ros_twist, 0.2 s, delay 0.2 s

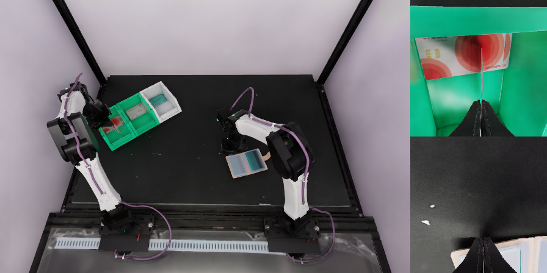R 303 -97 21, -1 3 -100, 14 -99 -3, 0. L 419 441 66, 17 -25 -95, 56 -77 31, 0. Camera -171 -12 956, 51 3 -86, 2 -100 -2

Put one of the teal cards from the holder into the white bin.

right_twist: {linear: {x: 0.004, y: 0.002, z: 0.001}, angular: {x: 0.01, y: 0.02, z: 0.00}}
right_gripper: {position: 0.000}
left_twist: {linear: {x: 0.000, y: 0.000, z: 0.000}, angular: {x: 0.00, y: 0.00, z: 0.00}}
left_gripper: {position: 0.000}
